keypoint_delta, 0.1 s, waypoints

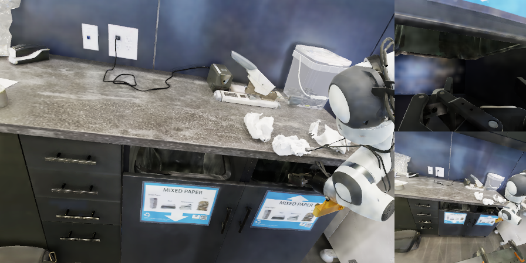R 501 578 731, -32 42 85, -93 4 -37, 88. Camera 451, 10 53 84, 98 -18 0

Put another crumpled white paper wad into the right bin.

R501502489495500499504500502
